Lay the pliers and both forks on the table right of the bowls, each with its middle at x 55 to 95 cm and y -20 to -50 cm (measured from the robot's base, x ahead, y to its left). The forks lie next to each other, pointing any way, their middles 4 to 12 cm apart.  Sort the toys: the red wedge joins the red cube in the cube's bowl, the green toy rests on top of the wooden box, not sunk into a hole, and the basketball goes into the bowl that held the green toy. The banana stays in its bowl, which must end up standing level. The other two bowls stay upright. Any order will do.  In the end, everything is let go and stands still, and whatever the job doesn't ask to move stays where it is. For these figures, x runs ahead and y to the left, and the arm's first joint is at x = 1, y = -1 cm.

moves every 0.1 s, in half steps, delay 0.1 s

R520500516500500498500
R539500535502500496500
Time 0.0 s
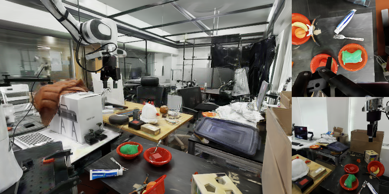C511 R450529436500599486425509565087e389420351

R576500565501500492460
R609500590501502488460
R633502610501502486460
R646506623501504486464
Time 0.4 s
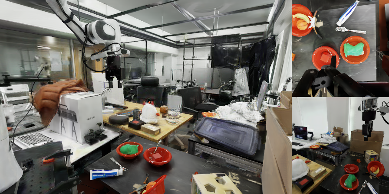C511 R458528443504599487425512565071e394422355

R652520627503504486473
R654532626503504484482
R645566613502504482491
R636592602502504482500
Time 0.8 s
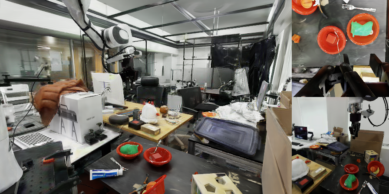C511 R478530458512599489426516565040e408429368

R612626578502504482500
R592646558502502482500
R572658538502502480500
R558660523502502480500
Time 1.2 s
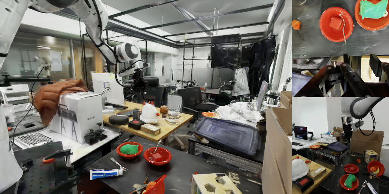C511 R493549468520597490428521566039e420440380

R550658515502502480500
R545658510504502482500
R545658506504502482500
R545660504504502482500
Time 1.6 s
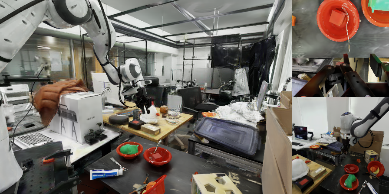C511 R499575468528596491430526567039e427451388

R547656506504500480500
R547652512502500480500
R544626516503500484500
R540604518503500486500
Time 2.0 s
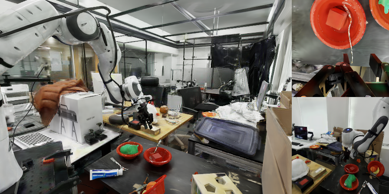C511 R503599466534594492433530567039e431464396

R536568521503500488500
R534544519503500490500
R528518520503500492500
R524504516501500492500
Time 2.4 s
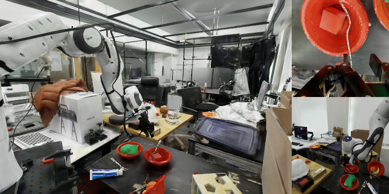C511 R505612466536593492434532568039e432474400

R519496514501500494500
R517494512501500494500
R515496511
R513498509
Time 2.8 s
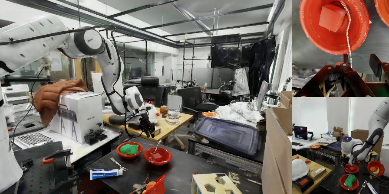C511 R506612468537592493434532568039e432475401

R511500507
R506500503
R504502502
hold
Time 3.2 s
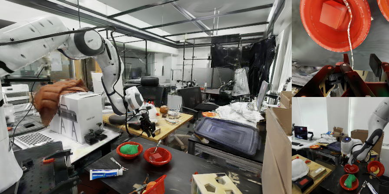C511 R508612468539592493435533568039e432476401

hold
hold
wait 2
R517512510500498500500
R534526521500496500500
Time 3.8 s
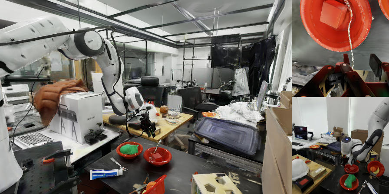C511 R508612469540592493435533568039e432477401

R555544533500494500500
R570562540498492502500
R565568530498494504500
R554568523499496506500
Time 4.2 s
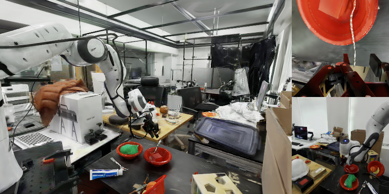C511 R515616473542591494434535567039e434484402

R538558515499498506500
R527546510499500506500
R517532506499500506500
R511524505499500506500
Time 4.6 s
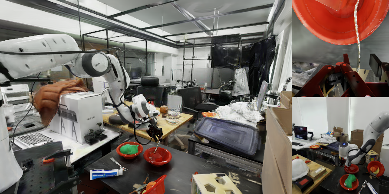C511 R521624474542591495433535566039e437496402

R506514503497500506500
R502508500497500506500
R500504500497500508500
R500502498497500508500
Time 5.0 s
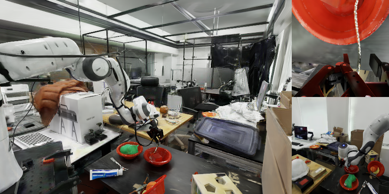C511 R522627475543590495433535566040e438500402

R498502496499502508500
R498502496499502508500
R498502496499500506500
hold
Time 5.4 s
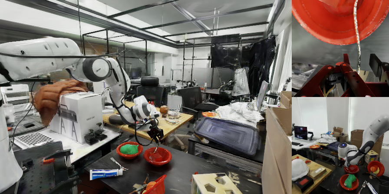C511 R522627475541591495433534566040e438500402

R500502498498500502460
R498502500500500500460
R498500500500500500462
R498500500500500500471
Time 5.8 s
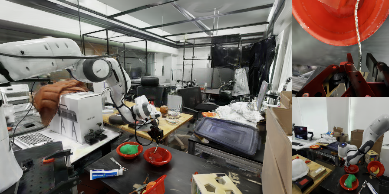C511 R522627475539592494432533566024e438500401

R500498500500500500481
R500498500500500500490
hold
hold
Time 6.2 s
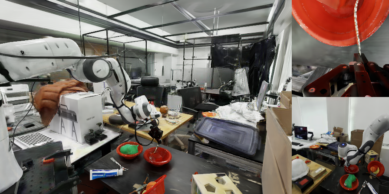C511 R522627475539592494432533566004e438500401

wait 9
R497480506
R491458511
R491424511496498500496
R488394505492496503496
R498382458484490505496
R508380413479486508496
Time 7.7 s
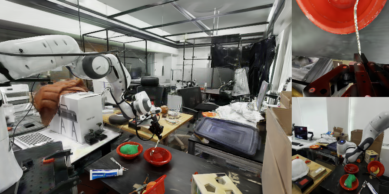C511 R523618478540591494431534564004e438495401

R519410362479486510496
R526440327481488510496
R529470311481490510496
R528486309483488510496
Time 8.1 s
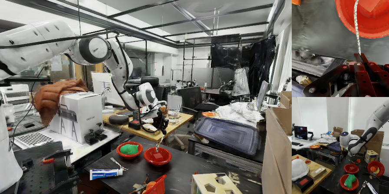C511 R530605462538592487427538556004e441481395

R529492317485486507496
R530492323486484505496
R530494326488484505496
R530496328488484505496
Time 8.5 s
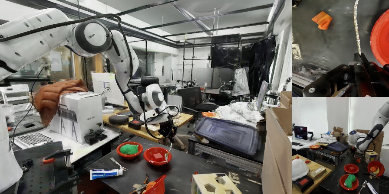C511 R538605435535592481422540549004e446474386

R529520337486484505496
R530544347484482505496
R518588390482482506496
R510628433484480503496
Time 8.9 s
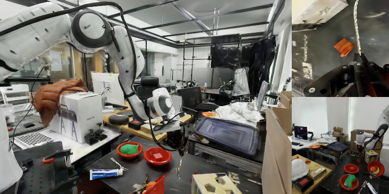C511 R545609409533591475418540540004e451473378

R502644476486482503496
R506646499488484501496
R517618508492488497496
R527590506495490494496
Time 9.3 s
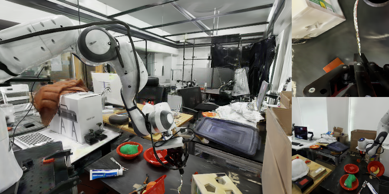C511 R542628402529591470413538532004e454485378

R530562501497492492496
R530542499497494492496
R526528500499494494496
R522522500499496494496
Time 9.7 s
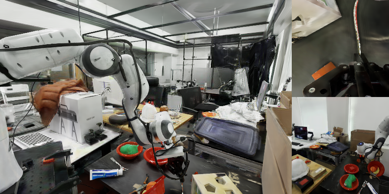C511 R544637402530590469413539530004e455495379

R518516500499496494496
R514512499500496496496
R512508499
R510506499
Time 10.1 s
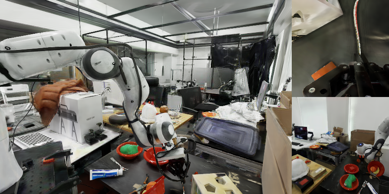C511 R545639402531590469413540529004e456497379

R510506497
R508506497
R508506497
R506506499
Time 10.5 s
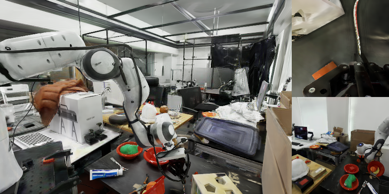C511 R546639402532590469413540528004e456498379

R504504502
hold
R500500502502502498522
R500498500502502498522
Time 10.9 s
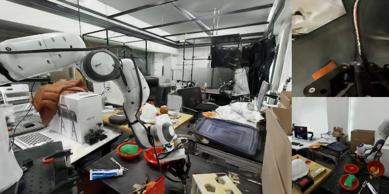C511 R547640402533589469413541527004e456499379

R500498500502502498521
R498498498502502500513
hold
R496500498
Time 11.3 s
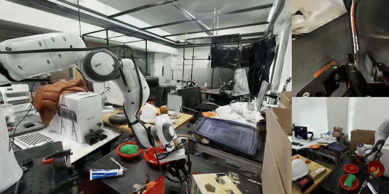C511 R547640402533589470413542528026e456499379

R496500498
R496500498
R496500500
R496500500
R496500500
R496500500
R496500500
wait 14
R494484505516512497500
R491470511533526493500
R493462511549536489500
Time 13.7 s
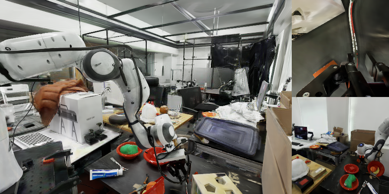C511 R547639403533590473415541532026e456498378

R497456506555542487500
R504458500557546487539
R510464499559548489539
R522472500559548489537
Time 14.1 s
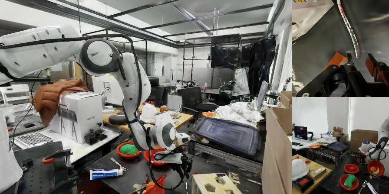C511 R548634405536593494426533559032e458492374

R534480499559546489528
R544488498557544489520
R552498499555542489511
R549508504545534490500
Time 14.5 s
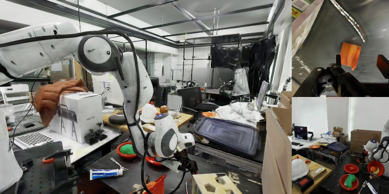C511 R553628405543589513445515582064e460491368

R543518506535528493500
R533520511524518494500
R525520514514510495500
R517518514506504495500
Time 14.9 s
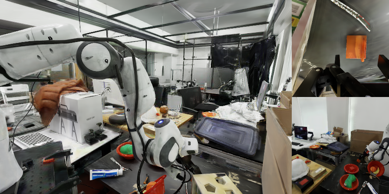C511 R557627404548585522457501590065e462495364

R515518513
R513518511
R513518511
R511516509
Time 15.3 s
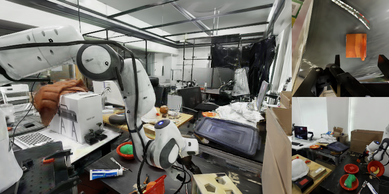C511 R558628404548585523458500591065e462496364

R509512507
R508506503
R506500499
R504496498
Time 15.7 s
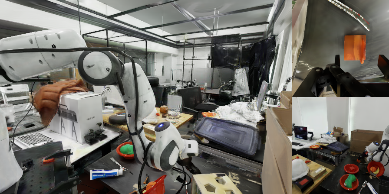C511 R559630406549584523458500591065e462500364

R502496496
R500496496
R498498496
R496498498
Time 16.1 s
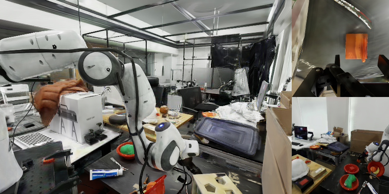C511 R560630406550584523458500591065e462500364

R496498498
R496498498
R496498498
R496498498
R496498498
R496498498
R496498498
R496498498
R496498498
R498496498
R498496500
R500496500
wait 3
